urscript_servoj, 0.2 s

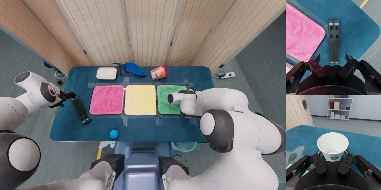R joints -18 38 11 -118 -104 122 106, 583 -469 30, 28 -82 -50, -95 -32 0, 64. L joints 5 10 27 -129 -7 138 133, 455 533 155, 0 0 -100, -63 78 0, 85. Camera 210 -29 875, 41 3 -91, 4 -100 -1
servoj([-0.3091, 0.6664, 0.1965, -2.0672, -1.8095, 2.1332, 1.8486]) # right
rq_move(63) # right
servoj([0.0883, 0.1773, 0.4704, -2.2545, -0.1216, 2.4068, 2.3188]) # left
rq_move(0) # left

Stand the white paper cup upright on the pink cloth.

servoj([-0.3016, 0.5966, 0.2055, -2.1026, -1.7661, 2.1311, 1.8072]) # right
